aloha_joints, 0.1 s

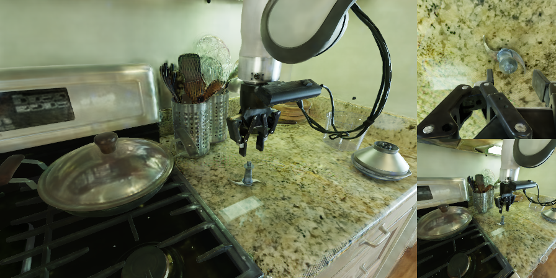R joints 0 19 20 -120 -9 138 26, 549 195 108, 0 0 -100, 0 100 0, 50. Camera 197 504 366, 79 -42 -45, -47 -88 0
[0.009, 0.329, 0.342, -2.087, -0.163, 2.401, 0.446, 0.56]

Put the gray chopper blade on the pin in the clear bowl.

[0.007, 0.343, 0.342, -2.077, -0.174, 2.406, 0.459, 0.55]
